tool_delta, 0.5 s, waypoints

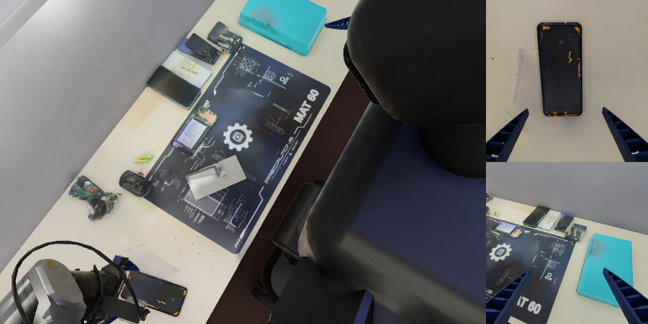R 222 599 576, -80 58 17, 18 -3 98, 101. L -287 793 -97, 23 97 -8, -31 -1 -95, 101. Camera 855, 0 96 28, 100 0 0

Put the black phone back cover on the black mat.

L481493545501501500500
